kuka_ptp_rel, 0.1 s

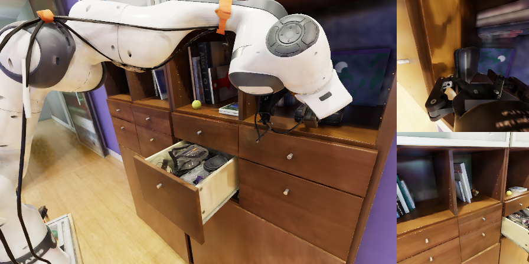R joints -14 31 -27 -79 76 132 6, 764 -378 404, 83 15 -53, 52 10 85, 88. Camera 175 -597 571, 54 75 -37, 79 -61 -9

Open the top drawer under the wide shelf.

PTP_REL {A1 -0.14, A2 -2.86, A3 -0.15, A4 -3.96, A5 1.08, A6 0.06, A7 -2.64}
GRIP(87.7)
